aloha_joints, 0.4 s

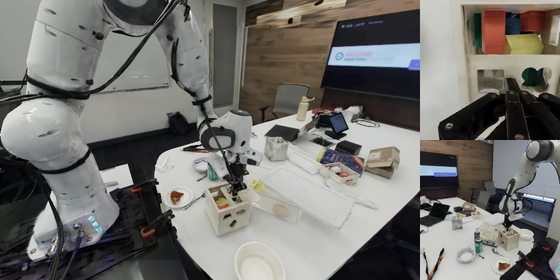R joints 1 29 -11 -135 14 163 -13, 487 -112 143, 0 -2 -100, 19 98 -2, 0. Camera 126 -511 649, 46 77 -44, 86 -52 0
[0.010, 0.503, -0.195, -2.362, 0.249, 2.851, -0.228, 0.00]

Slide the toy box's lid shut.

[-0.040, 0.444, -0.131, -2.525, 0.298, 2.957, -0.288, 0.00]
